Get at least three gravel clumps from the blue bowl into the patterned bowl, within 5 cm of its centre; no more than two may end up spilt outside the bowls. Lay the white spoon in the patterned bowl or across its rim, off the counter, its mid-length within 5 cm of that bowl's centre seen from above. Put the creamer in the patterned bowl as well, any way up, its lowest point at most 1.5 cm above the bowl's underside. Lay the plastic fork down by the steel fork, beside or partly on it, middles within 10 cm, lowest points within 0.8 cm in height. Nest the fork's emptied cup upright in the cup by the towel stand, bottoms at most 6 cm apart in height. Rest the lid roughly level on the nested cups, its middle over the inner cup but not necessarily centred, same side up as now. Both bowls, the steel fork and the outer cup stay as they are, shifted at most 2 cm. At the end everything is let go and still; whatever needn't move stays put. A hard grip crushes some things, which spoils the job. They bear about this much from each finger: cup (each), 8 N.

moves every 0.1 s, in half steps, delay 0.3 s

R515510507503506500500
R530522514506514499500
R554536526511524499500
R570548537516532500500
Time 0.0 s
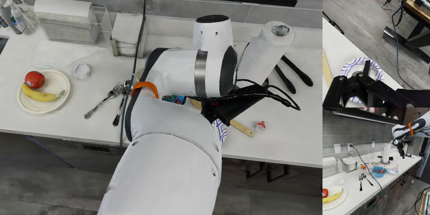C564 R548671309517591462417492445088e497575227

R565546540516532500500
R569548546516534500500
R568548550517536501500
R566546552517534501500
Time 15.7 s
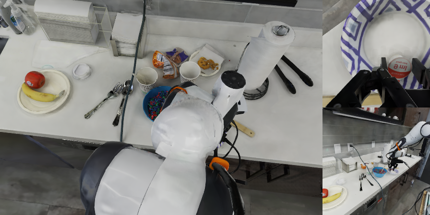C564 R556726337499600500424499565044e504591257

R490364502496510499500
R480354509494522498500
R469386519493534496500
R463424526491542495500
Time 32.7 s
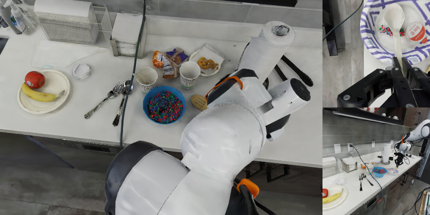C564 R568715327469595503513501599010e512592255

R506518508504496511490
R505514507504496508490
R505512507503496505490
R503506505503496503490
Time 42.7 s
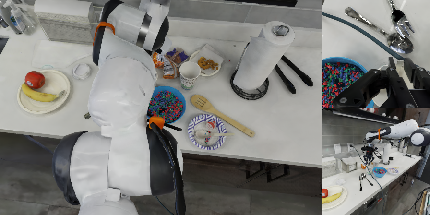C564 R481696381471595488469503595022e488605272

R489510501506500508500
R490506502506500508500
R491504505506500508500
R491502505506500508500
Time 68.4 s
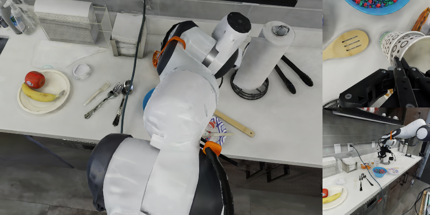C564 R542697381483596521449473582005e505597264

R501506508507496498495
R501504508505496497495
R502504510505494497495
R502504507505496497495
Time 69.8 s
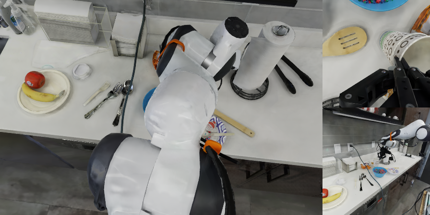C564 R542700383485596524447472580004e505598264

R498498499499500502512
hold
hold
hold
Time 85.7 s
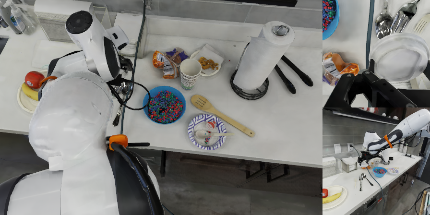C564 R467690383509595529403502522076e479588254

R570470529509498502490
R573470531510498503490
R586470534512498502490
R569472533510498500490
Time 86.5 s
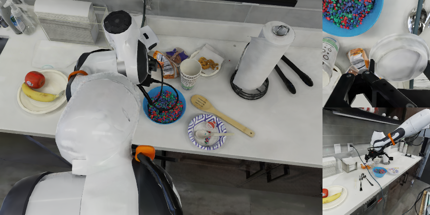C564 R489689381507595529402501522076e486585252

R576476546508500499490
R578476553508498499490
R590476558508498499490
R573478560510498498490
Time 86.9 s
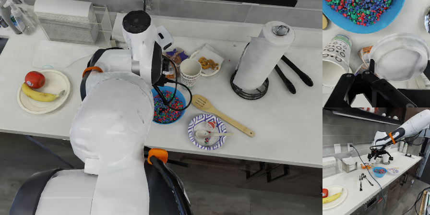C564 R500689381507595529402500522076e489585252

R579480562510500498490
R582484564508498499490
R592484568508498499490
R578484566507498498490
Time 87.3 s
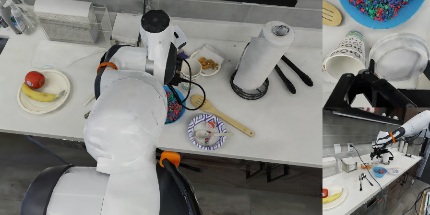C564 R511688382507595530402500522076e492586252

R575484564507500498490
R563484562507498498490
R560484559
R557484557
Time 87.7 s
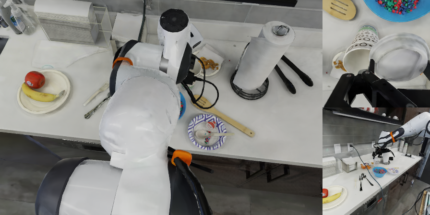C564 R521688384507595531402500522076e495587254

R551484555
R538484552
R532482549
R528482548
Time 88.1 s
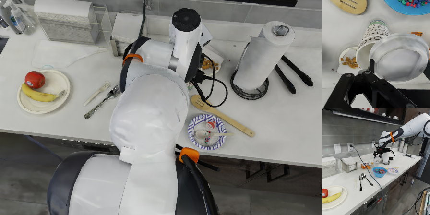C564 R529688386507595532402500522076e497589256

R529482547
R532482547
R532484547
R532484547
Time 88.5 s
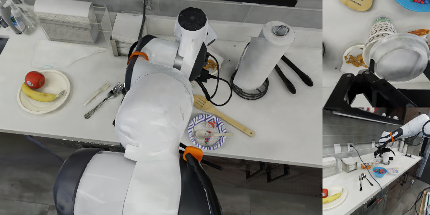C564 R532688387507595532402500522076e498590257

R524484546
R520484545
R514484543
R511482543
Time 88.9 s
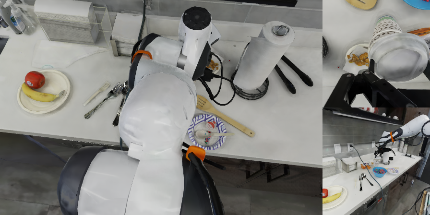C564 R535688387507595532402500522076e499591258

R513482541
R513482541
R514480543
R512476539
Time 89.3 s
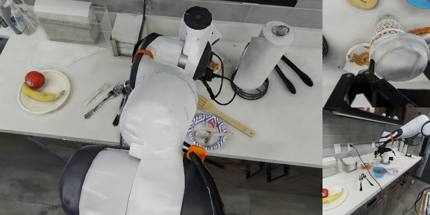C564 R535689387507595532402500521076e499591259

R509470533
R504470524
R501476514
R499486504
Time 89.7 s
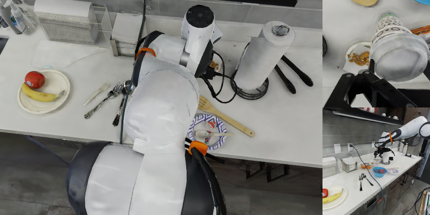C564 R537690390507595531402500521076e500593261

R498496499
R499502494
R499502494
R499502494
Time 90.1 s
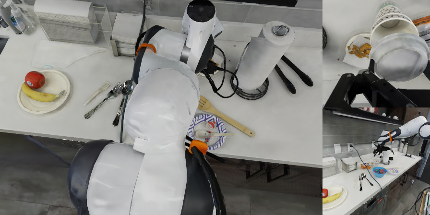C564 R537686393507594534402500521076e500594261

R499502494
R499502494
R499502494
R499502494
R498500496
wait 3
R500512497
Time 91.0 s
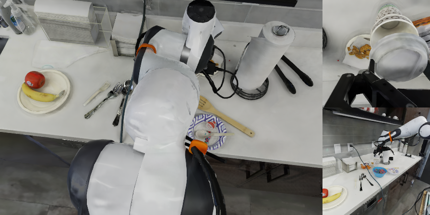C564 R537687393507594533402500521076e500594261

R503526497
R501524498
R503528503
R504530508
R504526511
R505526512
R504524514
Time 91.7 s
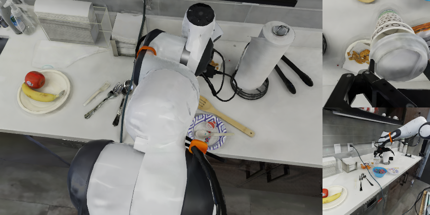C564 R537690391506595532402500521076e500594261

R504524514
R504524514
R504524514
R503524515
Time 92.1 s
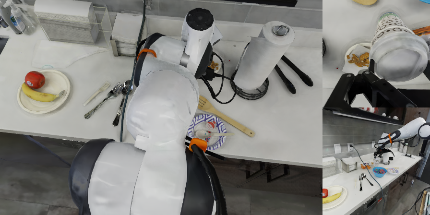C564 R537693390506595531402500521076e500595262

R503518515
R503512515
R503508515
R503506515
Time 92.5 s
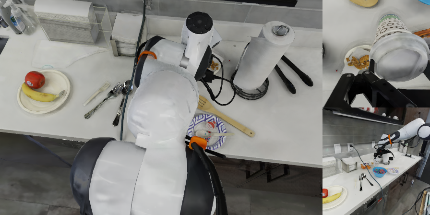C564 R537696390507595531402500521076e500595263

R503504513
R504504508
R503502505
R502502504
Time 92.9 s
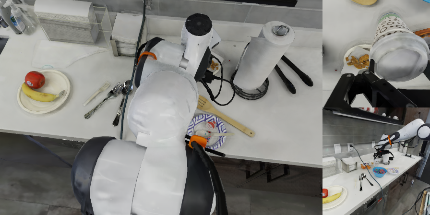C564 R537697391507594533402500521076e500596264

hold
hold
hold
hold
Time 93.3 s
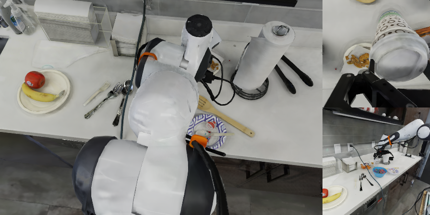C564 R537697392507594534402500521076e501596264

R500502503497500500514
R500502500497500500512
R500500500497500500512
R500496500500502500507
R500492497
R500494497
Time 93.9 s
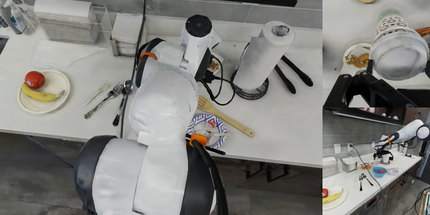C564 R537698392507594534402500521085e501597264

R498494496
R499496494
R499496494
R499496494
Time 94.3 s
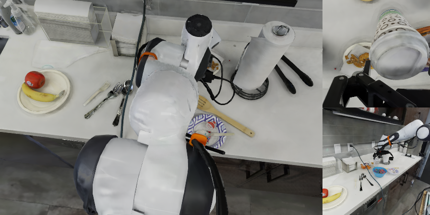C564 R538698393507594534402500521088e501597265

R499496494
R498478493
R499458492
R498434477
R499416463
R499422458
R496436451
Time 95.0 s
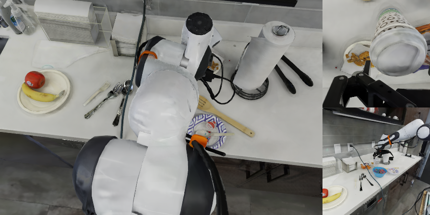C564 R538695393507594534402499522088e501596263

R496466458
R497490466
R496506476
R498512483
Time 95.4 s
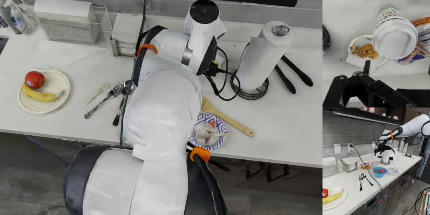C564 R538682390506594535403498522088e500591258

R499510486
R499506489
R500502490
R501500496
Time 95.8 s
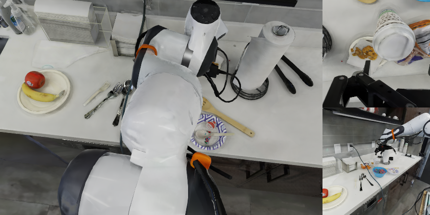C564 R537682387506594534403498522088e499589256

hold
hold
hold
R502500504
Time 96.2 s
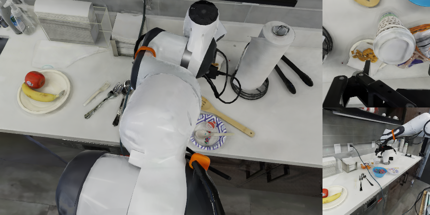C564 R537682386507594533402499521088e499589255

hold
hold
hold
hold
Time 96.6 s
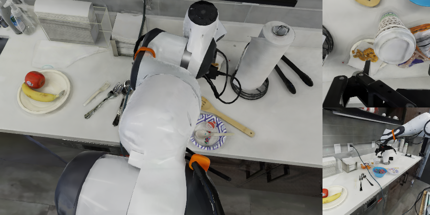C564 R537682386507594533402500522088e499588255

hold
hold
hold
hold
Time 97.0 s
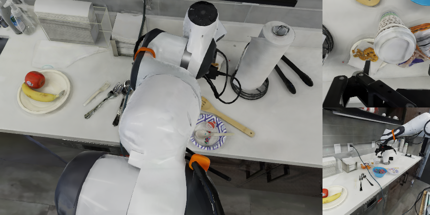C564 R537682386507594534402500522088e499588255

hold
hold
hold
hold
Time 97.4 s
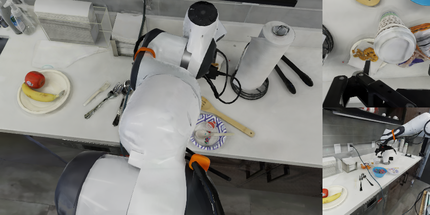C564 R537682386507594534402500522088e499588255

hold
hold
hold
hold
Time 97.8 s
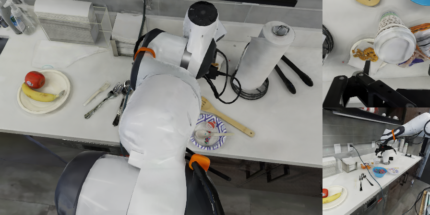C564 R537682386507594534402500522088e499588255

done
